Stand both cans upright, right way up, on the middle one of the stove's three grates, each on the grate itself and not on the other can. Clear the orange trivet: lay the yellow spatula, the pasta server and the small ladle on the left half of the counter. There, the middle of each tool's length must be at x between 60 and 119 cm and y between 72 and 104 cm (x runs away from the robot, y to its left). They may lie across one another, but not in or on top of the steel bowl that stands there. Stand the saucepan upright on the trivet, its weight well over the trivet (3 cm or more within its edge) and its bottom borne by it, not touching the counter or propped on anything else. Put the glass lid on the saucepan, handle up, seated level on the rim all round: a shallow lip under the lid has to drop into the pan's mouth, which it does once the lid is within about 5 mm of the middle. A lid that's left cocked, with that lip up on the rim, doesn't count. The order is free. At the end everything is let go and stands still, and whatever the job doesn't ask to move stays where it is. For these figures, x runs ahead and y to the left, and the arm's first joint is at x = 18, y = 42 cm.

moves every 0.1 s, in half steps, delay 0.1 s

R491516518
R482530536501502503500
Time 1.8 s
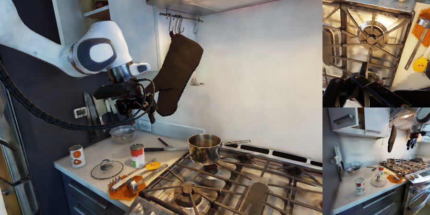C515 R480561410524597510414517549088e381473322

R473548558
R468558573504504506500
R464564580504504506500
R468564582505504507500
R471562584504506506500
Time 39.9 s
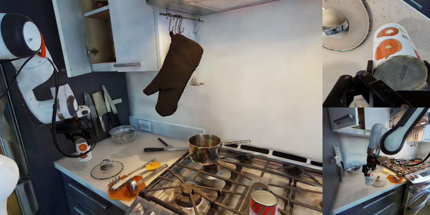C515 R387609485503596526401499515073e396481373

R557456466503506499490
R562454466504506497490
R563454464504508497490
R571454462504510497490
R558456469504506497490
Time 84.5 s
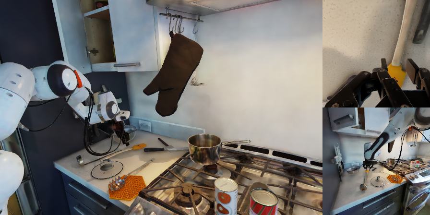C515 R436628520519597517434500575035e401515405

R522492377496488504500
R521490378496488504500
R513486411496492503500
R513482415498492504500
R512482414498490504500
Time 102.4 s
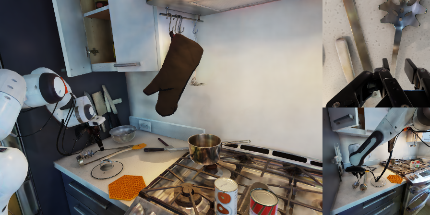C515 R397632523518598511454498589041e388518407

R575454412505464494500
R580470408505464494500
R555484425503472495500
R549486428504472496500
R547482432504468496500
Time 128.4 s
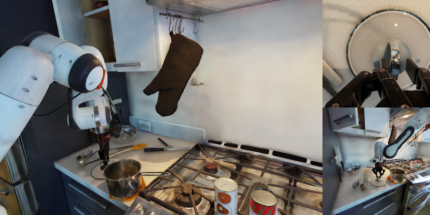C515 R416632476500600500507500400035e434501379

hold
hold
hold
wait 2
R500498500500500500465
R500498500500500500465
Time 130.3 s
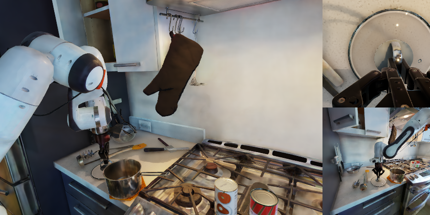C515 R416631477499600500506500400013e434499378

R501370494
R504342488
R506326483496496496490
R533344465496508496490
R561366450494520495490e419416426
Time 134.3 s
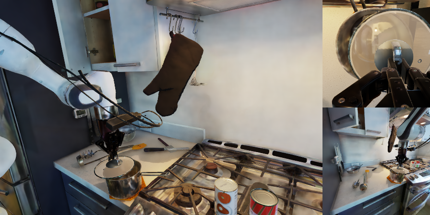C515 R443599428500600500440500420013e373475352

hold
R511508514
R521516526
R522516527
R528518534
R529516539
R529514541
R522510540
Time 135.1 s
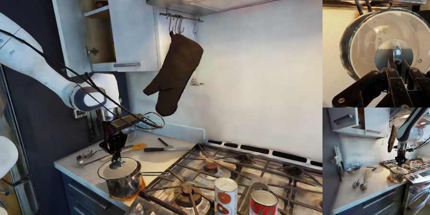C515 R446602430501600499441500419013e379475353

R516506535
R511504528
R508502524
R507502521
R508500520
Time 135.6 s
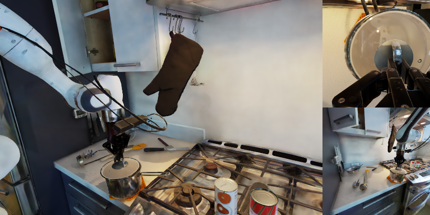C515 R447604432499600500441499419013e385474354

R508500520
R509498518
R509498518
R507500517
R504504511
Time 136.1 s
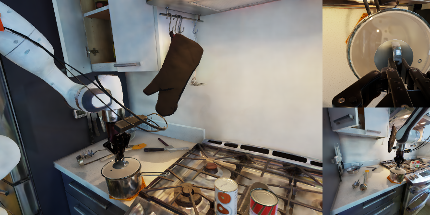C515 R448604433500600500440500420013e386474354

R502508505
R499512502
R498514499
R498516499
R497512496
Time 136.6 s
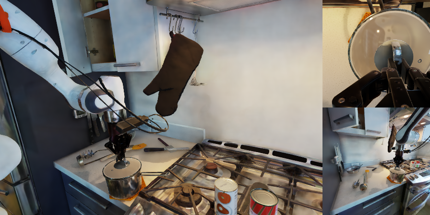C515 R448605434499600500439500420013e390474354

R497508496
R498506495
R498504495
R498502495
R498502495
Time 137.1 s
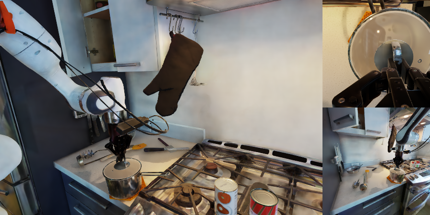C515 R448606435499600501439500420013e392474354

R498502495
R498502495
R498502495
R499502493
R499502493
R499502493
R501502494
R500502496
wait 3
R499500497501500498522
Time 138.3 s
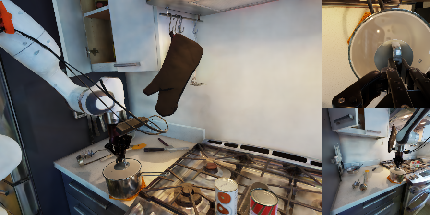C515 R448607434499600500440500420013e392474354

R499500497501500498522
R498500499500500500522
R497500501500500500513
R496500503
R496500503
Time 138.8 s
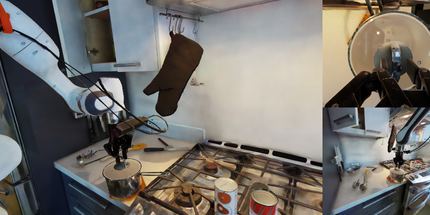C515 R449607434501600500440500420035e391474355

R496500503
hold
hold
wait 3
R496476496
R490452488
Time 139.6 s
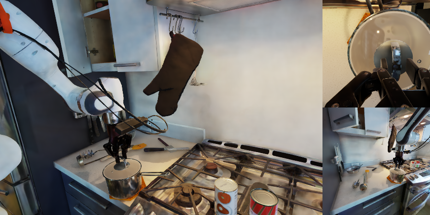C515 R448606434500600501439501421035e388474354

R487432480
R487422473495496497500
R489438477496496496500
R494458481495496497500
R495478484496496500500
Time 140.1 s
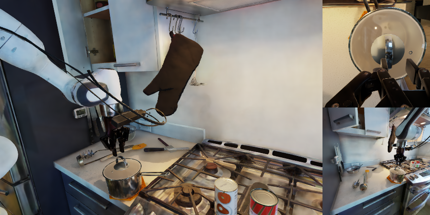C515 R446597433501600502438502422035e378475353

R496492485495496502500
R496500485496496504500
R496502487496496504500
R496502489496498504500
R498500495
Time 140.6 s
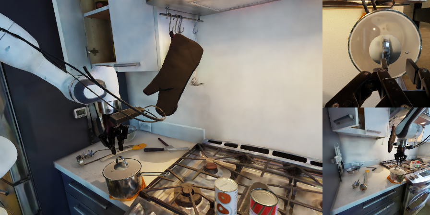C515 R446595431501600501439501421035e374475352

hold
hold
R504498502
R504498502
R504498502
R501498503
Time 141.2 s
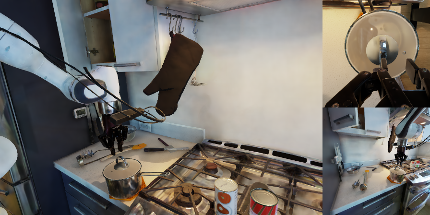C515 R446596431500600500439500421035e374475352

R501498503
hold
hold
hold
hold
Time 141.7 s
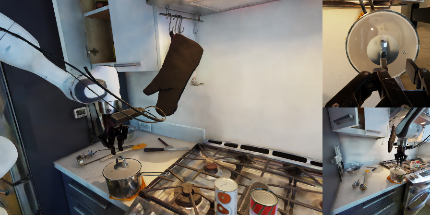C515 R446595431500600500439500421035e374475352

hold
hold
hold
hold
hold
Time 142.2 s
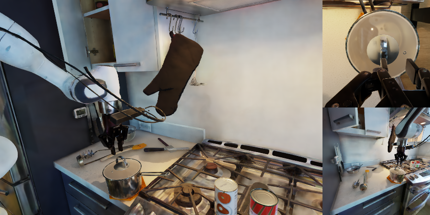C515 R446595431500600500439500421035e374475352

hold
hold
hold
hold
hold
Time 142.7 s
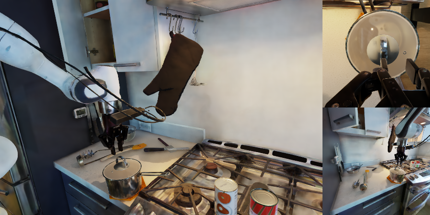C515 R446595431500600500439500421035e374475352

hold
hold
hold
hold
hold
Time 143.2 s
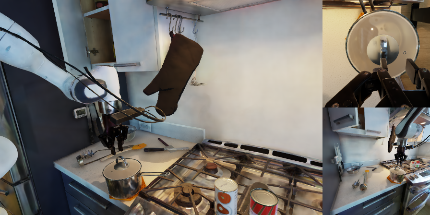C515 R446595431500600500439500421035e374475352

done
